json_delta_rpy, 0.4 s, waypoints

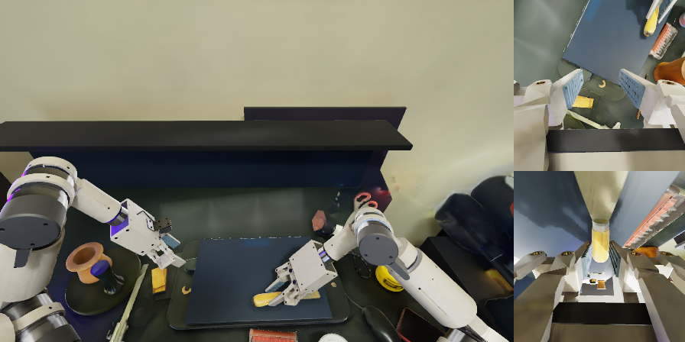R 421 -50 74, -11 60 -79, -98 -18 0, 23. L 479 188 182, 16 -35 -92, -89 -45 1, 50. Base. Camera 168 -1 676, 79 -2 -61, -2 -100 0

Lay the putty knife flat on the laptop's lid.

{"right": {"position": {"x": 0.4, "y": 0.1, "z": -3.0}, "rotation": {"roll": 0.0, "pitch": -0.1, "yaw": 0.0}, "grip": 0.00}, "left": {"rotation": {"roll": -0.1, "pitch": 0.0, "yaw": 0.0}}}
